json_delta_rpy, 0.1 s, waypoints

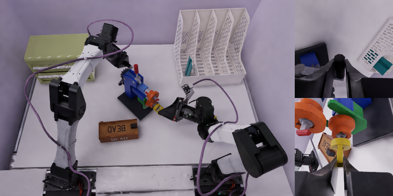R 258 -81 113, 52 83 -22, 43 -47 -77, 9. L 502 79 154, 47 -24 -85, 58 -64 50, 19. Camera -165 16 952, 51 -4 -86, -4 -100 2

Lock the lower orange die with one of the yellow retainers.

{"right": {"position": {"x": 8.5, "y": 7.4, "z": -1.0}, "rotation": {"roll": -0.2, "pitch": -0.2, "yaw": -0.3}, "grip": 0.00}, "left": {"position": {"x": -0.4, "y": 0.4, "z": 0.7}, "rotation": {"roll": 0.5, "pitch": -0.3, "yaw": 0.1}, "grip": 0.00}}
